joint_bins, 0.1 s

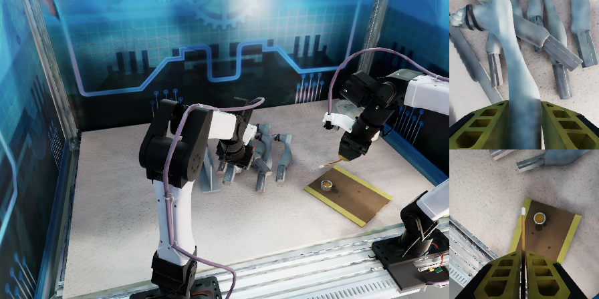R joints 25 68 62 -68 -5 -20, 211 -191 176, 21 21 -95, 72 -69 1, 3. L joints -37 96 64 -27 -4 3, 338 71 105, 46 -25 -85, -60 -80 -9, 31. Camera -428 303 751, 77 -20 -60, -24 -97 1

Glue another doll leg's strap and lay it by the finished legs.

127 127 122 132 131 142 0 129 135 125 141 129 107 0
